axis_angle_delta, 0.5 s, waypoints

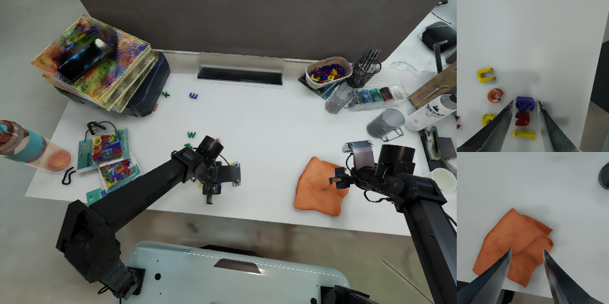R 360 -326 99, 40 7 -91, 19 -98 1, 50. L 317 67 22, 1 -30 -96, -100 -6 1, 38. Camera 157 11 739, 36 4 -93, 8 -100 -1

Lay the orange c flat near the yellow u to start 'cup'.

right position: 0.0 0.0 0.0; gripper: 5.0
left position: 4.8 -1.0 2.5; rotation: 1.00 0.04 -0.05 16.2; gripper: 3.7
